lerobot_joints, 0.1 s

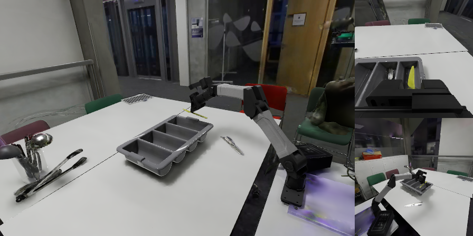R joints -23 140 134 -29 -17 -10, 609 -209 183, 84 -3 -55, -6 -100 -2, 10. Camera 14 753 646, 55 -73 -41, -81 -58 -5
{"j1.pos": -22.6, "j2.pos": 139.6, "j3.pos": 133.5, "j4.pos": -28.7, "j5.pos": -16.8, "j6.pos": -10.0, "grip.pos": 13}

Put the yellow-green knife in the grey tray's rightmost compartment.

{"j1.pos": -20.5, "j2.pos": 152.7, "j3.pos": 154.8, "j4.pos": -35.6, "j5.pos": -16.9, "j6.pos": -10.4, "grip.pos": 0}
